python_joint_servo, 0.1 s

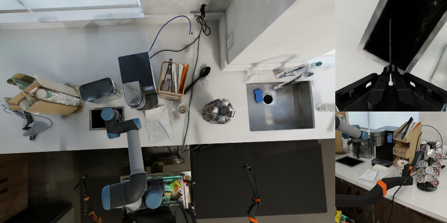R joints -171 -62 88 -117 -90 -110, 625 236 72, 1 1 -100, 87 49 1, 3. Camera 547 -138 1470, 6 0 -100, -7 -100 0
arm.servo_j([-2.985, -1.081, 1.537, -2.035, -1.564, -1.926])
arm.gripper.move(0.003)

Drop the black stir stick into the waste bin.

arm.servo_j([-2.912, -1.001, 1.469, -2.036, -1.572, -1.829])
arm.gripper.move(0.000)
